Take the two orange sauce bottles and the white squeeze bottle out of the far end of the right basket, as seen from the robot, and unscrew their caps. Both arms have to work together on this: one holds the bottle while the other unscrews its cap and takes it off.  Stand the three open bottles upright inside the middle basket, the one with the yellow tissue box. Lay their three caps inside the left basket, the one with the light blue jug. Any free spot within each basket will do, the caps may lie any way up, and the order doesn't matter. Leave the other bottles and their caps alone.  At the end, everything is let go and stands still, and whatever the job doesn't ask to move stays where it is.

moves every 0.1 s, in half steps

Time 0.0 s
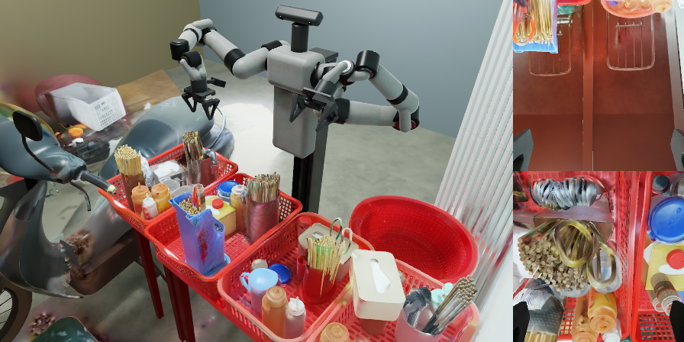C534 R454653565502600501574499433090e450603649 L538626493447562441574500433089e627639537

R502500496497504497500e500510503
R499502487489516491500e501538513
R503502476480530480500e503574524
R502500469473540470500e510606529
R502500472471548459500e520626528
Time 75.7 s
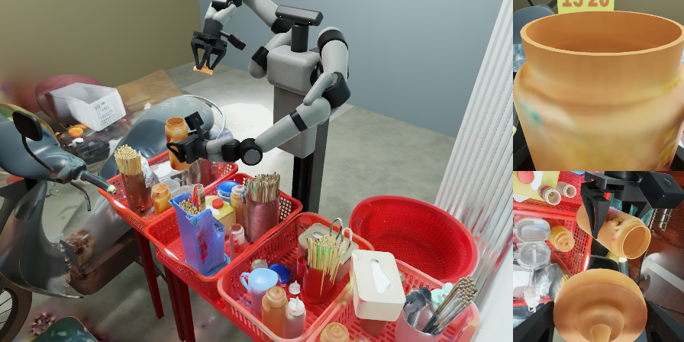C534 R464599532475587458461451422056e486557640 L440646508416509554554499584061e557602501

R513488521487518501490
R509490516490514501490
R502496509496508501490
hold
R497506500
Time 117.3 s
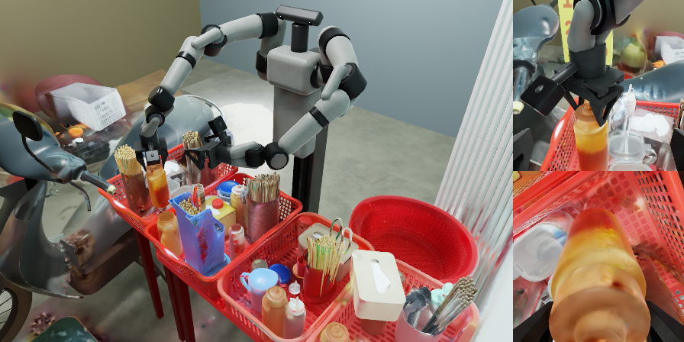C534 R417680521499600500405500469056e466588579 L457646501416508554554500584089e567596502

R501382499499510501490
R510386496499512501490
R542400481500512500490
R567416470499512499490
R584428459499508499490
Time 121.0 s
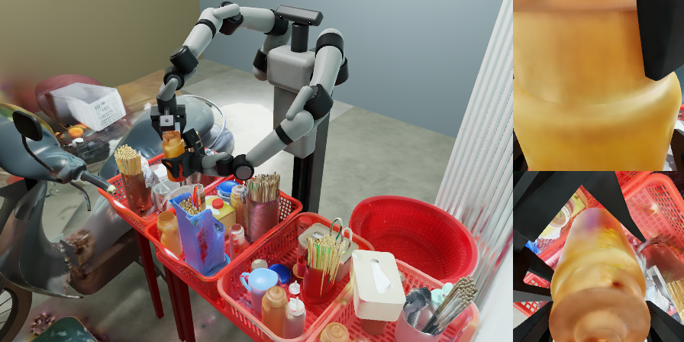C534 R438647512499600500402499483056e479572579 L435663515417509555555500584089e546611504

L500500500501498501460
L500500500501498501460
L500500503500500500460
L501500501500500500460
L501500501501500501460
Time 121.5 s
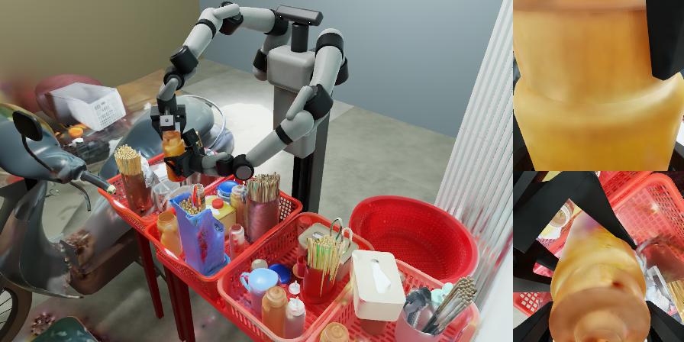C534 R438647512499600500402499483056e479571579 L435663515416509554554500584064e546611504

L500500500501500501460
hold
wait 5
R499500499500454500490
R499500499500406500490
R497498503500386500490
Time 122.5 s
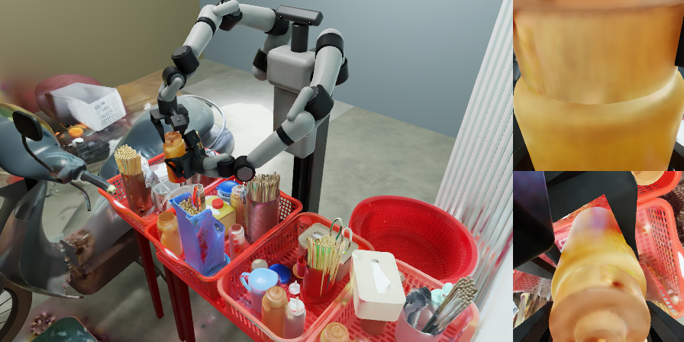C534 R438648511499600500419500442056e478569584 L435664514416508553553500585063e547612504

R494496508500390500490 L498498504
R494496508500390500490 L498498504
R495498507500390500490
R498502507501390499490
R498504504501390499490
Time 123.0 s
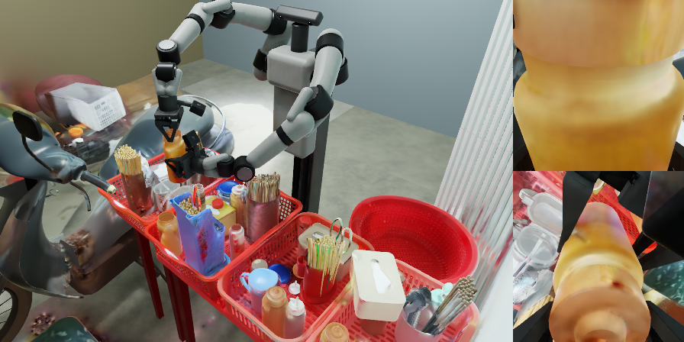C534 R438645512499600499509499400056e472569591 L435664514416508553554499584063e546612504

R497496505501438499490
R497490505503486497490
R506472516 L499496499
R517458525 L499496499
R526456538496510501490 L499496499
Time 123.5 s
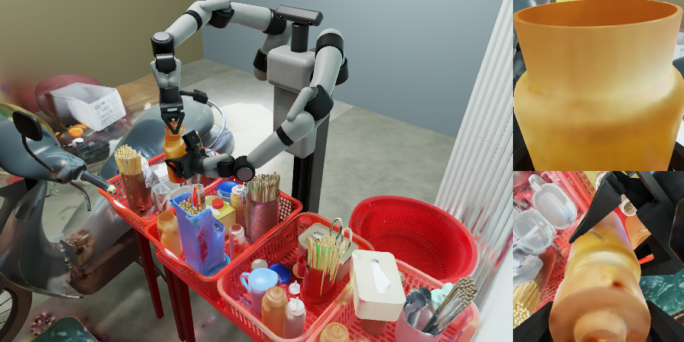C534 R441639515500600499525499403056e472568593 L436665514416508554554499584063e546612504

R526460547491522502490 L499496499
R523464544487528504490 L499496499
R521462538484532503490
R522468537486534502490
R523468538486534502490
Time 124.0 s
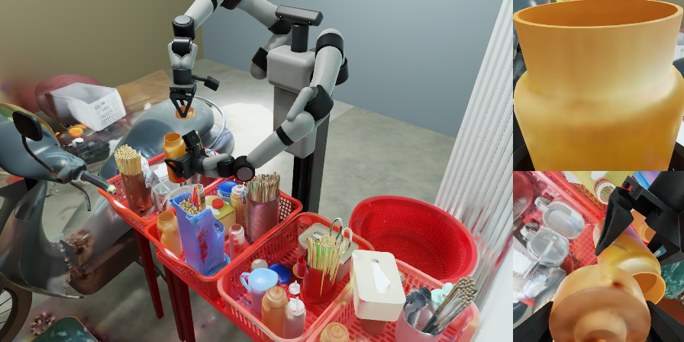C534 R448631525496599489499489401056e482557610 L435664514416508553554499584063e546612504

R525468537484532503490
R522468537484532503490
R522470537486534502490
R523470538486534502490
R525470537486534502490e529498568
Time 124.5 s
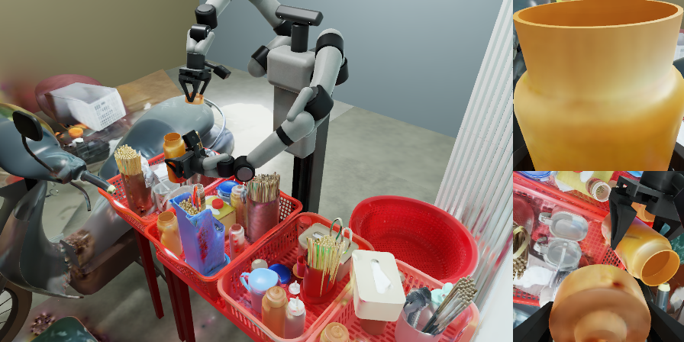C534 R455623534489597478471476408056e493552625 L435664514416508553554499584063e546612504

R524468535484534503490e526504568
R521472532486528502490
R517480531487524501490
R510486523490520501490
R507490520494516500490
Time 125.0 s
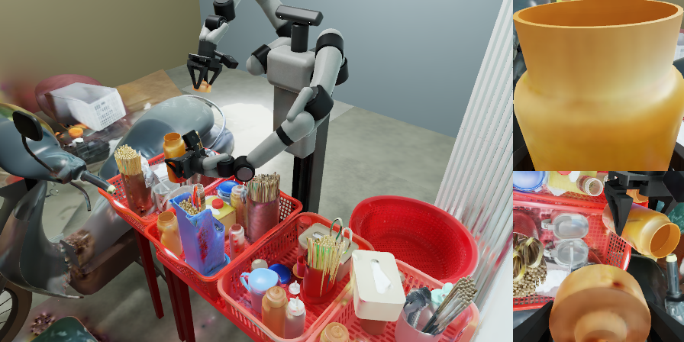C534 R460616540481594471452466419056e499553637 L435664514416508553554499584063e546612504

R504496510497508500490e489508518
R500502506e482508510
R496508504
R493510507
R494508505
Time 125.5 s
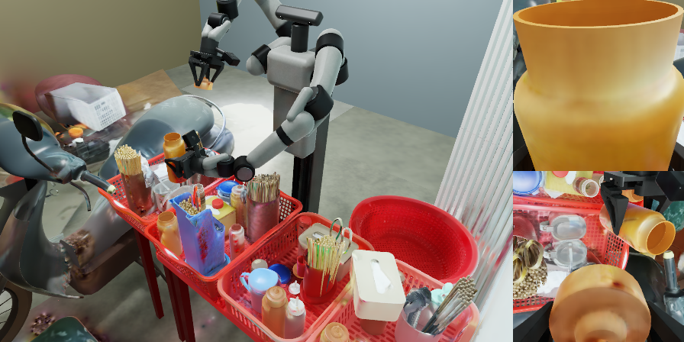C534 R461615540481593469451464421056e498554639 L435664514416508553554499584063e546612504

R494508505
R497506505
R499504501
R499502501
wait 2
R499506499e497500497
R492518497504502499490e488498487
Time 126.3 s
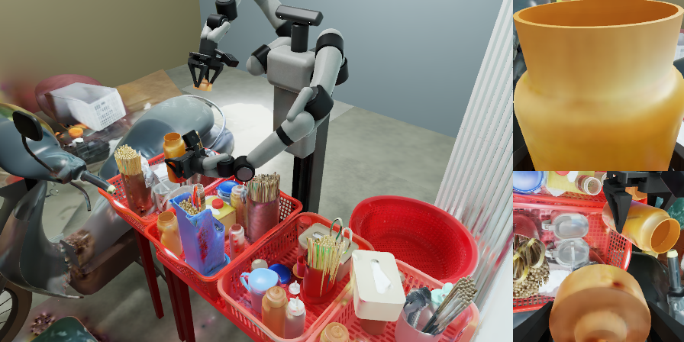C534 R460617541481594471450465421056e497554638 L435664514416508553554499584063e546612504

R486540494507504499490e474498475
R482560489509504498490e461500462
R481578485510504496490e450504451
R482598486514504495490e438510440
R487612485516502494490e430520434
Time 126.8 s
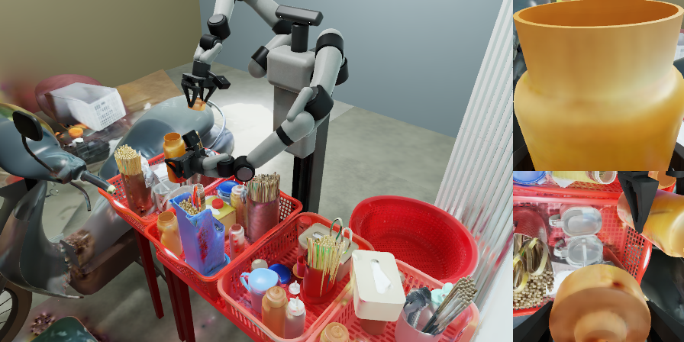C534 R454635539482596481445474421056e485556628 L435664514416508553554499584063e546612504

R494624487516500494490e425532428
R502634490515500492490e421544426
R513642491515500492490e421558426
R527644494515498489490e422570428
R538644498512496489490e427582434
